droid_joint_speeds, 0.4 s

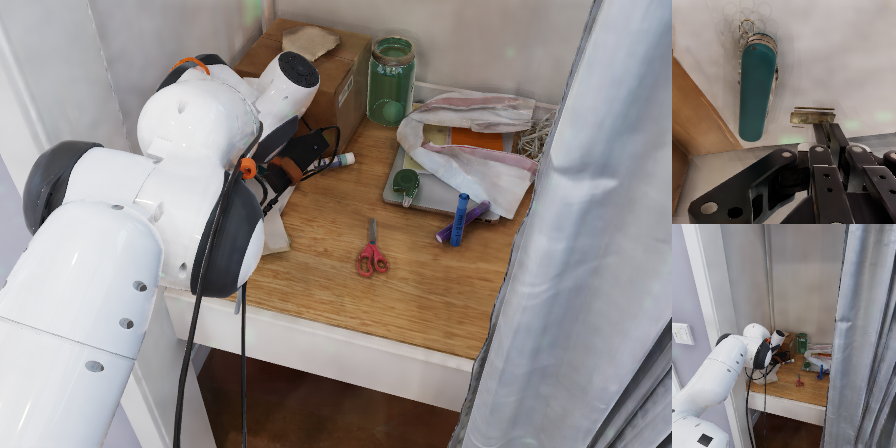R joints 14 64 14 -65 24 136 -88, 706 393 31, -1 50 -86, -100 -2 0, 8. Camera 59 -275 877, 56 37 -74, 55 -83 0

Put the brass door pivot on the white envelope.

[0.00, -0.01, 0.00, -0.01, 0.01, 0.01, -0.01, 1.00]
